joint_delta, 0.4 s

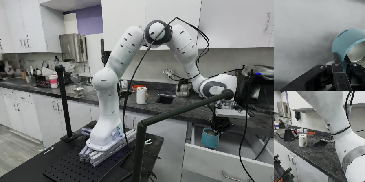R joints -67 34 -2 -110 -1 143 -79, 215 -585 -41, -5 -1 -100, -18 98 0, 9. Camera -553 -419 389, 88 39 -26, 41 -91 0

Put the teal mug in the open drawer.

R501548500520501530502491
